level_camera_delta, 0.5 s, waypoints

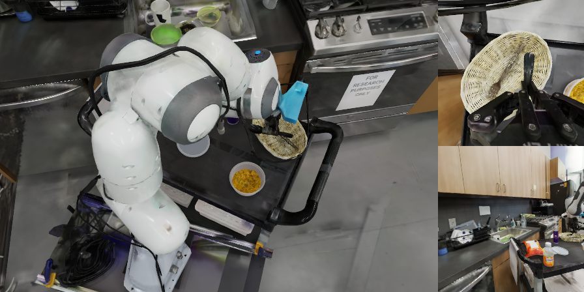R 190 967 627, 27 96 -5, -36 5 -93, 12. Camera 1078, 0 86 51, 100 0 0

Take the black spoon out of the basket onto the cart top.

R425509484504515516488
